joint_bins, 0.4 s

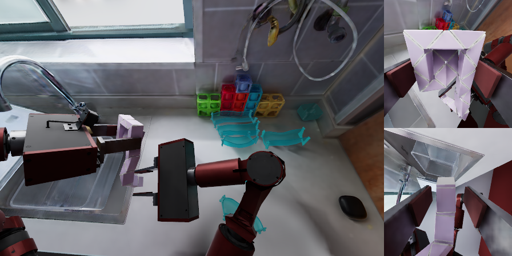R joints 139 -117 -60 -84 31 124 93, 451 -20 142, -2 90 -44, -97 -11 -20, 46. L joints -133 -116 129 -113 -17 106 -32, 517 -15 259, 43 -67 -60, -62 -71 35, 66. Camera 360 -178 542, 53 8 -84, 6 -100 -6

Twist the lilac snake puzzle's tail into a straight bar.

123 125 162 141 156 138 129 127 142 128 115 117 117 119 130 152
